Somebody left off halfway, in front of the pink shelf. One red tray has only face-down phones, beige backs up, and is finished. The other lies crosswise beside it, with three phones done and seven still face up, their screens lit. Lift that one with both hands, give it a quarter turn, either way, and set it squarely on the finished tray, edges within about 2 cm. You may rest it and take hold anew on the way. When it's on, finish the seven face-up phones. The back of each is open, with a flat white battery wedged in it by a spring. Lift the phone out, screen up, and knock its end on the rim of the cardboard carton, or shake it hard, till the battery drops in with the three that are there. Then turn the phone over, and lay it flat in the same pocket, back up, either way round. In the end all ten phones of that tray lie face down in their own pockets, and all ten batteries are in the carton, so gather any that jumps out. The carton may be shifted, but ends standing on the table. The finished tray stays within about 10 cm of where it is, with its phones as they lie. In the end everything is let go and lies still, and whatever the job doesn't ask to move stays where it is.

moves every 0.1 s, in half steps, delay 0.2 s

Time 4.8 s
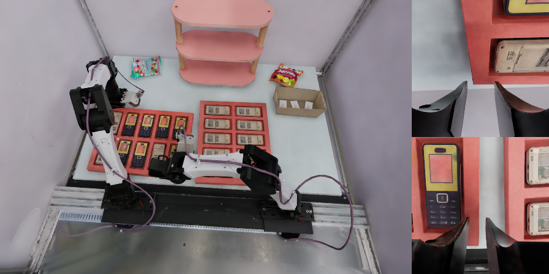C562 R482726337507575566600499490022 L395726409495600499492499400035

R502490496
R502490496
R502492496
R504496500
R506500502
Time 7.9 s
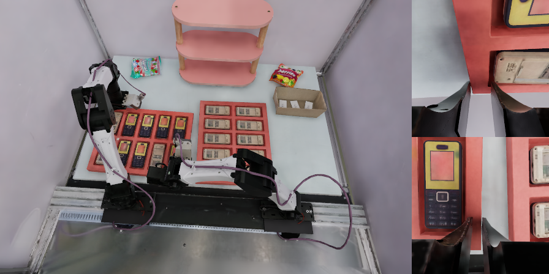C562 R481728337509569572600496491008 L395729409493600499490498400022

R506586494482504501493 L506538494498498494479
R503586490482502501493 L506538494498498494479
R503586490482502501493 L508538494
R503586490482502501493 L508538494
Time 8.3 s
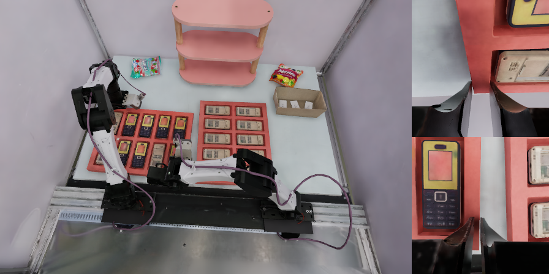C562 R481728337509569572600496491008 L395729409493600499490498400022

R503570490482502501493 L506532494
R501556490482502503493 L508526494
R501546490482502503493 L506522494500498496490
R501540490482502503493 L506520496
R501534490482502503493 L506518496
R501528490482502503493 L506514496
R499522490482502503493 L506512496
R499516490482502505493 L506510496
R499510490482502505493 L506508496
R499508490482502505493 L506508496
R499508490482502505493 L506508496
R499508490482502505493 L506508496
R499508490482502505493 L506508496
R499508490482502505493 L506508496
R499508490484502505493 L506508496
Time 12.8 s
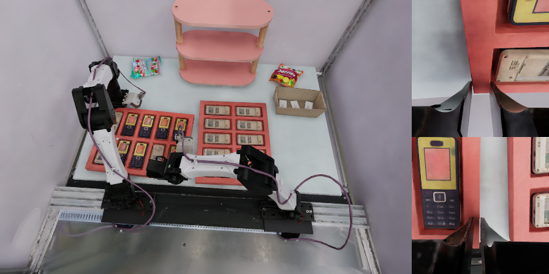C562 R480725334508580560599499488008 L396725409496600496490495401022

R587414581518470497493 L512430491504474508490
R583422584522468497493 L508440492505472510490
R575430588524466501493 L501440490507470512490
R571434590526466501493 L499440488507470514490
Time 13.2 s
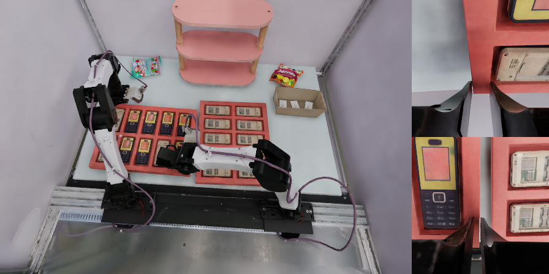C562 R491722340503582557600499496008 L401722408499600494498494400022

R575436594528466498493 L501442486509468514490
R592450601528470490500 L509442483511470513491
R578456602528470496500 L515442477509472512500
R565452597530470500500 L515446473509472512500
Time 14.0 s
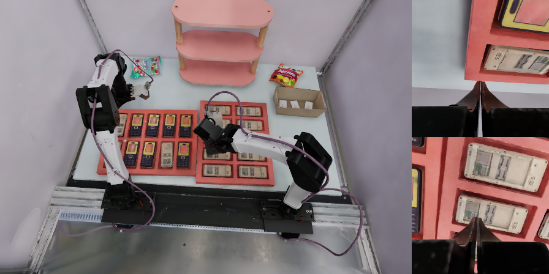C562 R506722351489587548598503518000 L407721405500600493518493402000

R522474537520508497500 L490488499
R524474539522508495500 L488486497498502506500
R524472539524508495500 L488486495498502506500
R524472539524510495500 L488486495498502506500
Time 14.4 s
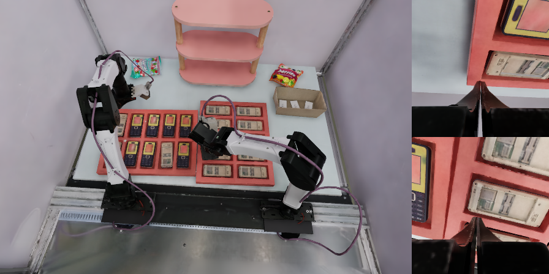C562 R504724348486589543598505520000 L408721405501600494518494402000

R524474539524510495500 L488486497498502506500
R522474537524508495500 L490486501500502506500
R518476533522506495500 L490488501500502506500
R511480527518506495500 L492488500
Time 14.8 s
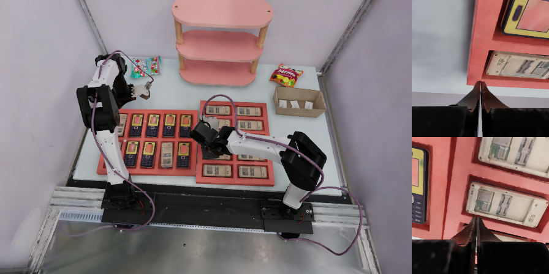C562 R506723349488588545598504519000 L407721405500600494518494402000

R507490522514504495500 L494488500
R507496514510504495500 L498490502
R503498510506502498500 L498492502
L500496502
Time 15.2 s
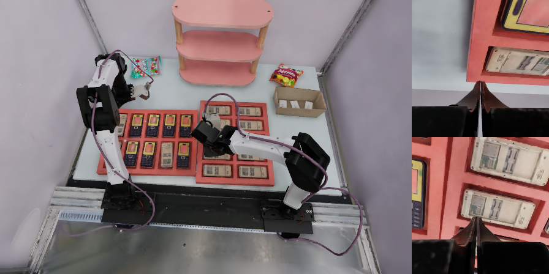C562 R507720352490585552598501517000 L406720405498600493518494402000

hold
R498502498
R498502496
R498502496
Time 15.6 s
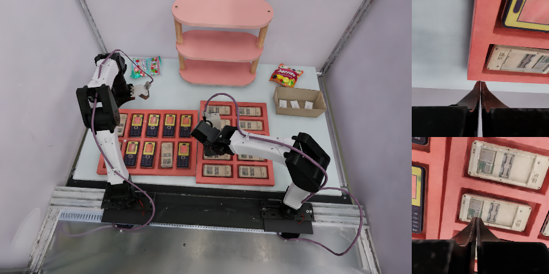C562 R508720353491584553599500517000 L406720405498600493517494402000

R498502496 L494498502504508502536
R498502496 L488496505508514504536
R498502496 L480496505512520505530
R498502496 L474496505516522505500
R498502496 L468494510518524505500
R498502498 L467496516520524507500
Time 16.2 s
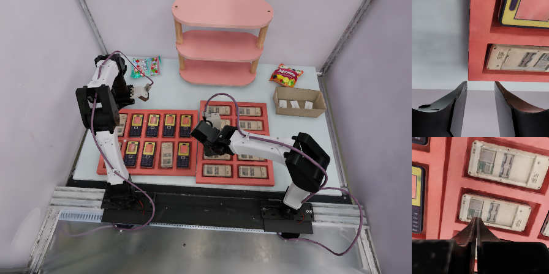C562 R508720353491584553599500517000 L405720404496600495509495401036

L475508513514518505500
L484518509508512504500
L490522509502506502500
L492524504
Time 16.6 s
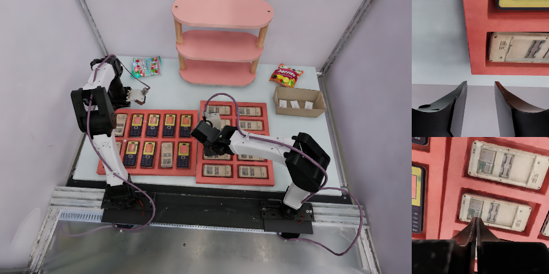C562 R508720353491584553599500517000 L402720405495600501500501400036

L492522500
L494528498496498500500
L494534494494498500500
L494532492494498498500
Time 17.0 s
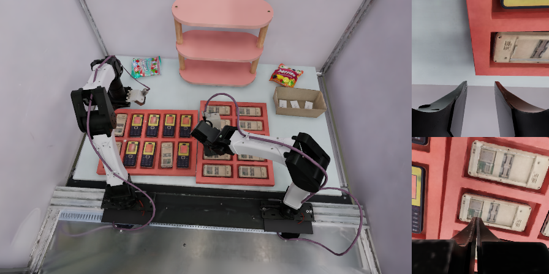C562 R508720353491584553599500517000 L402720406494600502498502400036

L494534492494498498500
L496536492492498498500
L496534494494498498500
L496534494494498498500
L496530494494498500500
L496528494
L496528494
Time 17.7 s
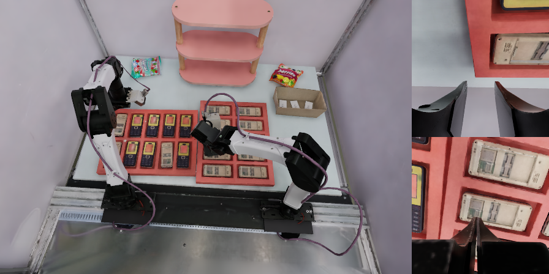C562 R507720353490584553599501517000 L402721406495600501498501400036

L496526494
L496518494
L496510496
hold
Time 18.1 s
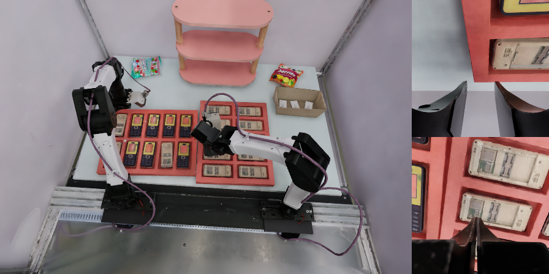C562 R508720353490584553599501517000 L402725405495600499499499400036

hold
hold
hold
hold
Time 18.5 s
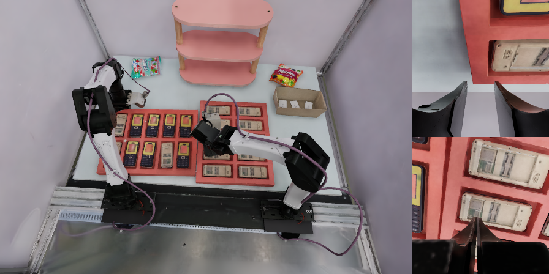C562 R508720353490584553599501517000 L401725405494600499499499400036

L500506500498502498500
L500512502498504498500
L502526498494504498500
L502534496492504498500
L504550492488504497500
L503560488486504497500
L504570492490502499500
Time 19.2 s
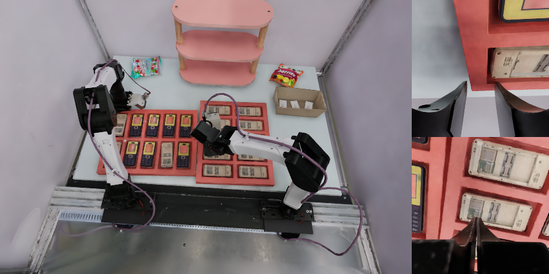C562 R507720353490584553599501517000 L401728405495600497499496400036

L504584494494500498500
L504588496498498498500
L502594498502496498500
L502590502
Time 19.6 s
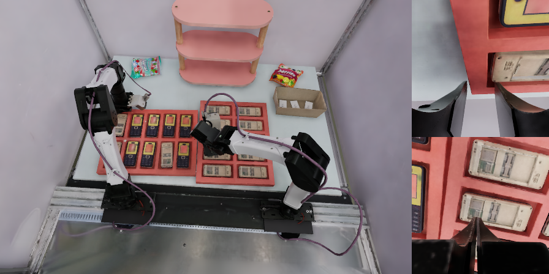C562 R507720353490584553599501517000 L401729405493600497498497400036

L502588502500498494500
L502588502496498492464
L502590500496498492464
L504586502496496492471
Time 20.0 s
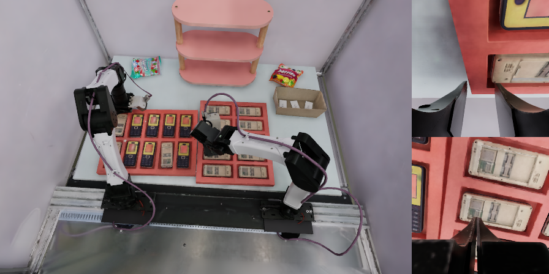C562 R507720353490584553599501517000 L401729405491600499498499400029

L503588490491496490479
L504586492491496490479
L506588492491496490479
L506586492491496490490
L506588492491496490490
L504542494493496490490
L504498496495496490490
L487486511504496498490
L471472526510496507490
L456464540517496513490
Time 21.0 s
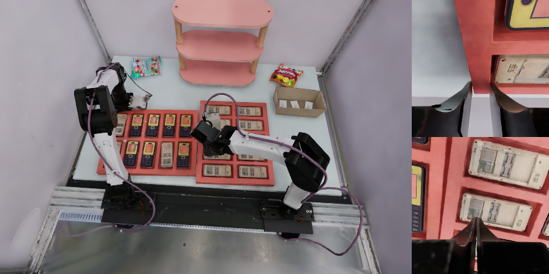C562 R507720353490584553599501517000 L401729406491600500498500400022

L443456551521496517490
L435456560521496517490
L426458568523496517490
L420458572523496519490
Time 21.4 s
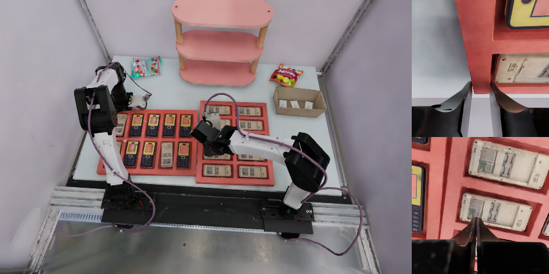C562 R507720353490584553599501517000 L401729406492600499499499400022

L416458575523498519490
L422458570523498521490
L425460566525498521490
L431460560525498521490
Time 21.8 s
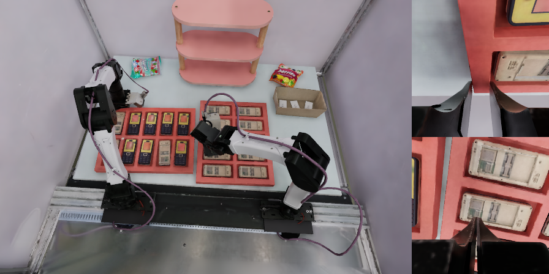C562 R507720353490584553599501517000 L397729409493600498499498400022

L435462558525498521490
L437462557525498521490
L437462557527498521490
L448472547521498517490
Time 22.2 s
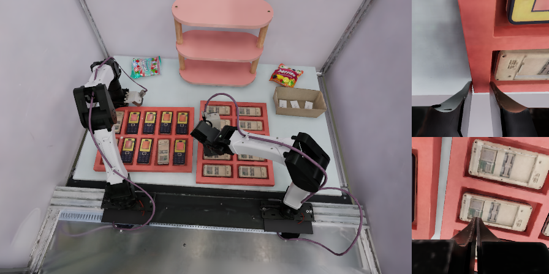C562 R507720353490584553599501517000 L397729410493600498499498400022

L458478538519498511490
L468486532515498509490
L472486530515500509490
L477490525512500505490
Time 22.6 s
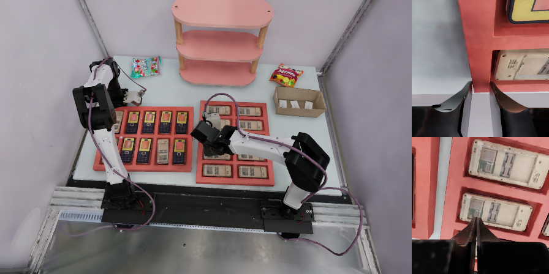C562 R507720353490584553599501517000 L396729410494600498500498400022

L481494521510500503490
L485498519508500502490
L489500515506500500490
L493504512504500498490
L496508508
L498508506502500496490
L498510506
L498508506
L498508506
L498508506
L498508506
L498508506
L498508506
L496508506
L496508506
L496508506
L496508506
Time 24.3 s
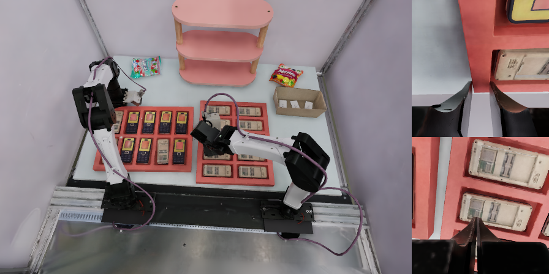C562 R507720353490584553599501517000 L396729410495600498500498400022

L496508506
L496508506
R486492493504504502521 L496508506
R471486486508508502521 L496508506
R457484482510512503519 L496508506
R449488479514514501500 L496508506
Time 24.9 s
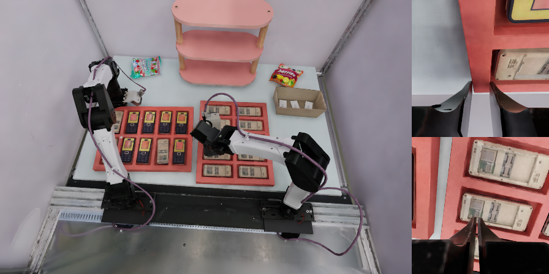C562 R506719353490584553599502516020 L396729410495600498500498400022

R453496479514518499500 L496508506
R459500482516522499500 L496508506
R459502484516522499500 L496508506
R461502486518522501500 L496508506
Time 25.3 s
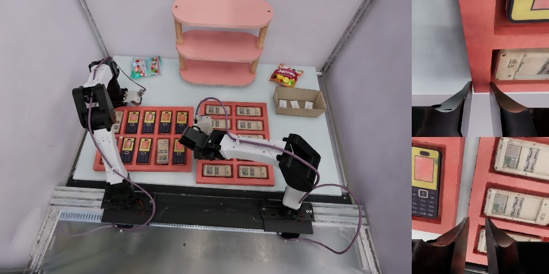C562 R496718349490581558599503512021 L396729410495600498500498400022

R463506490518522501500 L496508506
R470508494518520499500 L496508506
R478508497516518499500 L496508506
R494512502512514495500 L496508506
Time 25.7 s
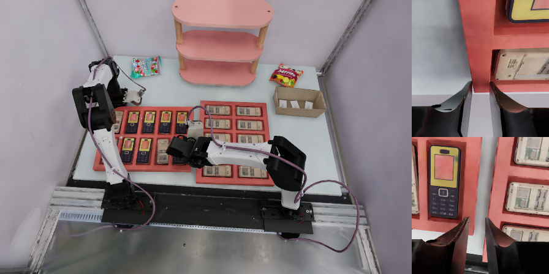C562 R488719345493578563600504505021 L396729410495600498500498400022

R506514504508510494500 L496508506
R512516505506508492500 L496508506
R512518503505506490500 L496508506
R510512503506504492500 L496508506
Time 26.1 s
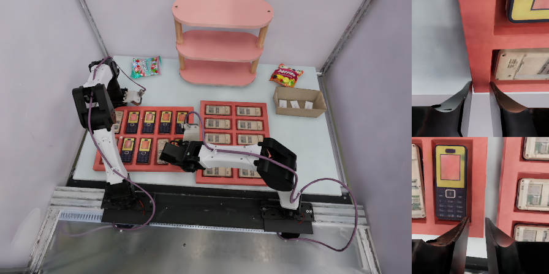C562 R486722345497576565600503501021 L396729410495600498500498400022

R510512503506502492500 L496508506
R512512503506502492500 L496508506
R510512503506502492500 L496508506
R510512503506502492500 L496508506
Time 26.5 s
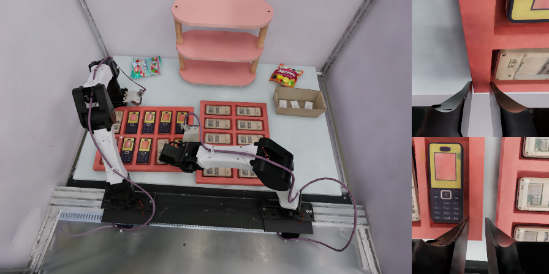C562 R486724345499577564600501500021 L396729410495600498500498400022

R510508503506502494500 L496508506
R510502503506502494500 L496508506
R508500504506502496500 L496508506
R508500504506502496500 L496508506
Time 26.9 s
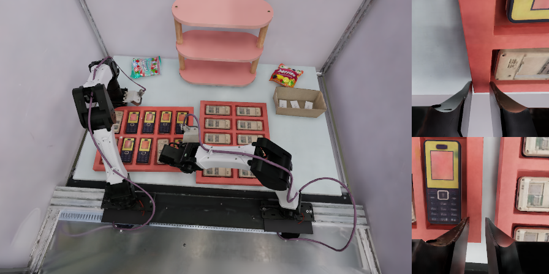C562 R486725345500577564600500500021 L396729410495600498500498400022

R508500504506502496500 L496508506
R508500502506502496500 L496508506
R508502500 L496508506
R506502498 L496508506
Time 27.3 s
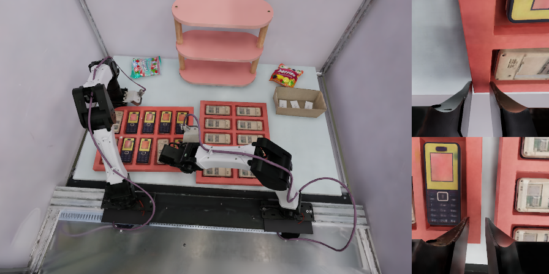C562 R487725346501576565600499499021 L396729410495600498500498400022

R506504498 L496508506
R504504500 L496508506
R504504500 L496508506
R504504498 L496508506
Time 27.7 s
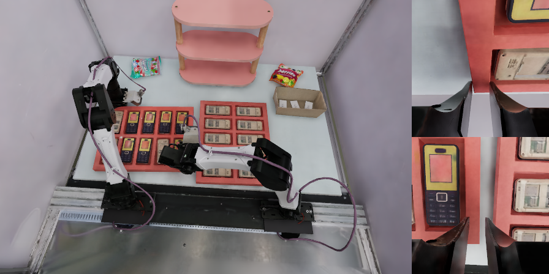C562 R487725346502575567600499499021 L396729410495600498500498400022

R502502498 L496508506
R502502498 L496508506
L496508506
L496508506
R500508496498500500500 L500508500
R498514494496502502500 L504508496502498500490
R500526494494502498500 L504510496502498500514
R502536494494502496500 L504512496502498500508
R506552494493500490500 L504518496502498500507
R508558492493500488500 L505528488
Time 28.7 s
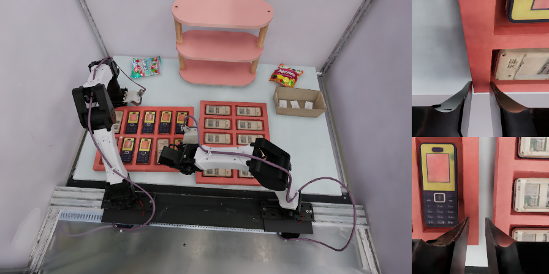C562 R488727346504575566600497498021 L396728411495600500500500400032

R506566494494500492500 L505532488
R506576494496500496500 L505534488
R504582494494500500500 L505536488
R499588490492498502500 L505538488
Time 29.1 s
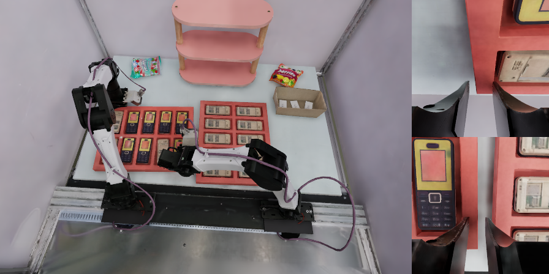C562 R488729345505573568600494498021 L396729411495600500500500400030

R500588492488500503500 L505538488
R500588492484500503500 L505538488
R500588492480500503479 L505538488494498498470
R500588492480500503479 L505538488494498498470
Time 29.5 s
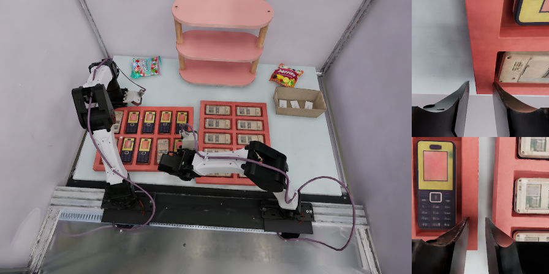C562 R488728345504569573600495499021 L396729411495600501500501400030

R508588492478500499488 L506538496498498500479
R510586491476502499493 L506536496498498500479
R507584490478500499493 L504536496498498500479
R507582488478500499493 L504538496
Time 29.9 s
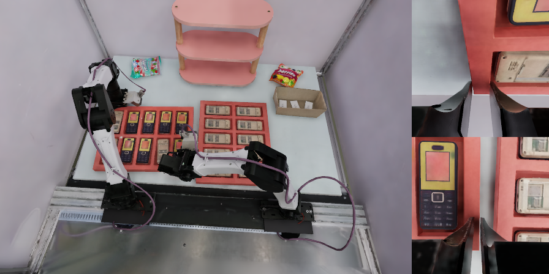C562 R487728345503569573600496499008 L396729410495600500500500400022

R507582488478500499493 L506538496
R507582488478500499493 L506538496
R507566490478500501493 L506530496
R505554490480500501493 L506526496
R505544490480500501493 L506522496
R505536490480500501493 L506518496
R505530490480500501493 L506516496
R503524490480500501493 L506514496
R503520490480500503493 L506512496
R503514490480500503493 L506510496
R503508490480500503493 L506508496
R503506490480500503493 L506506496
R503506490480500503493 L506506496
R501506490480500503493 L506506496
R501506490480500505493 L506506496
R501506490480500503493 L506506496
R501506490482500503493 L506506496
R501506490486498503493 L506506496
R501506490490498503493 L506506496
R499506490494498500493 L506506496
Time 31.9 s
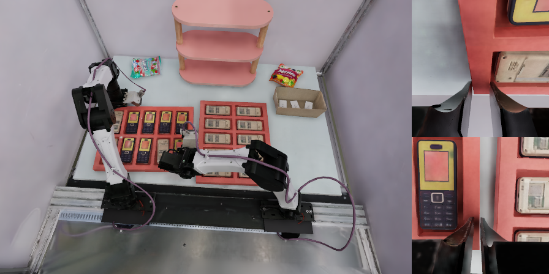C562 R487729345503573569600498498008 L396729410495600500500500400022

R501506490 L506506496
R501504490 L506506496
R501504490 L506506496
R501504490 L506506496
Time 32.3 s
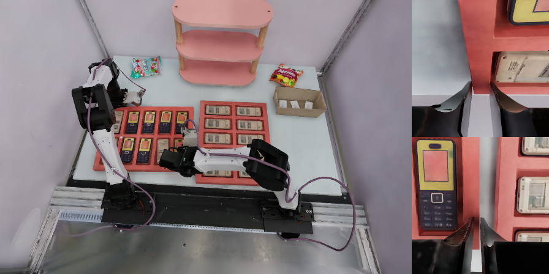C562 R487729345502574567600498498008 L396729410495600500500500400022

R502504492 L506506496
R502504494 L506506496
R504504496 L506506496
R504504496 L506506496
R504504496 L506506496
R504504496 L506506496
R504504496 L504506496
R504504496 L506506496
R504504496 L506506496
R504504496 L506506496
R504504496 L506506496
R504504496 L506506496
R504488496496500500493 L504490496496498500490
R506470496 L504472498494498502490
R506448496 L504448498
R504424496 L504426498
R506406500 L504408498
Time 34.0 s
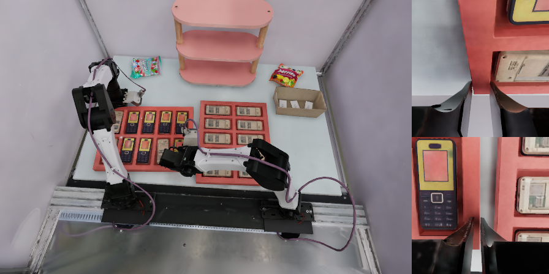C562 R487729345501575566600500498008 L396729410496600497500497400022

R506390506 L502392500504498504490
R509394514508498498493 L500396504508496506490
R511402517512498497493 L500410504510496505490
R511420517512496495493 L500430504510496505490
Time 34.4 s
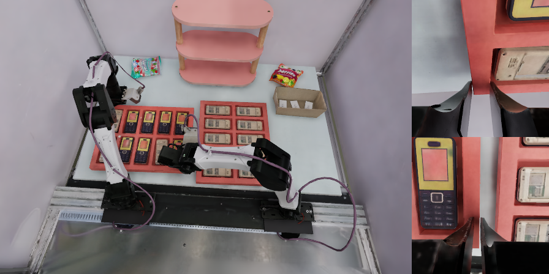C562 R486723342501579561600501497008 L396722409497600493499492400023

R511430519514496495493 L498440506510496507490
R507434522516496497493 L497442510512496507490
R507436524518496497493 L497444510512496507490
R507436526518496497493 L497446512513496509490
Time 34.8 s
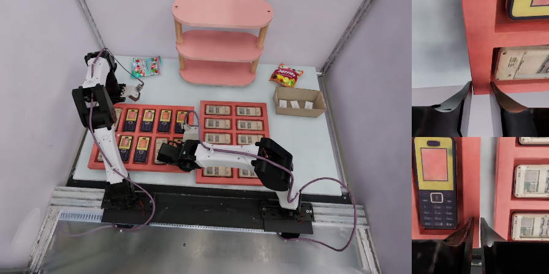C562 R486721342501581559600501497008 L397720408498600491498491400023

R507436526518496497493 L497446512513496509490
R507440526518498497493 L495450510513496509490
R505450524518498497493 L495458512513496509490
R501462522518498499493 L493466514513498509490
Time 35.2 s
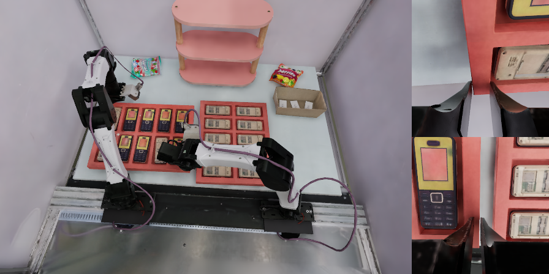C562 R487718342501581559600500498008 L397718408499600491499491400023

R499474522516500499493 L493470516515498509490
R495482518514502501493 L493476516513500509490
R493490514510502503493 L493488514508500508490
R492496508506502504493 L493500510504500506490
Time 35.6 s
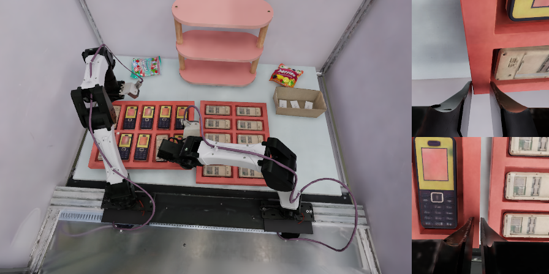C562 R488714344502578563600498500008 L397714408498600495500495400023

R492500502502502504493 L494508506
R492502500 L492510504
R492502500 L492510504
R492502500 L494510504
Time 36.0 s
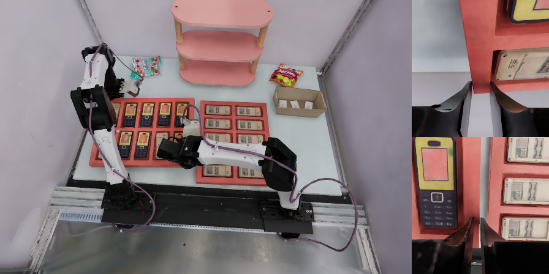C562 R488713345502576565600497500008 L397713409496600497500497400023

R494502500 L496510502
R494502500 L496510502
R496502500 L496510502
R496502500 L498510502
